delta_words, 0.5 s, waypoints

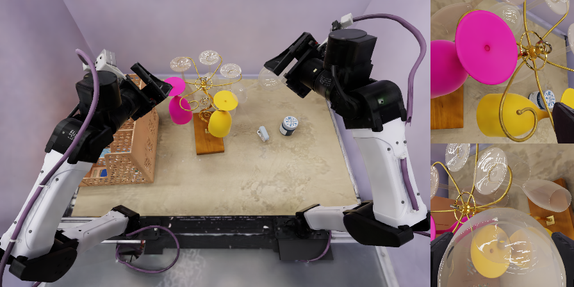R 167 404 438, -27 38 89, 75 66 -6, 69. L -161 465 413, 23 34 91, 76 -65 5, 87. Camera 859, 0 88 48, 100 0 0

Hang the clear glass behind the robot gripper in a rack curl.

R left 73 down 4 near 60 tipaway 5 cw 3 tipleft 27 close 15 L left 7 up 13 near 34 tipnear 1 cw 8 tipright 32 open 1
